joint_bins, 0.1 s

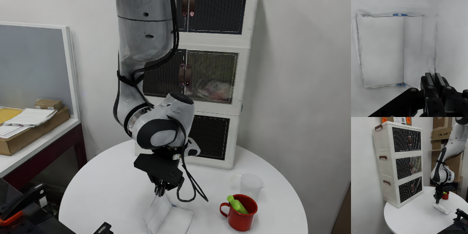R joints -19 49 10 -125 11 170 -30, 492 -46 103, -1 16 -99, -11 98 16, 8. Camera 0 -374 624, 80 45 -39, 51 -86 3

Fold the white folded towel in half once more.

120 130 131 132 128 122 123 1
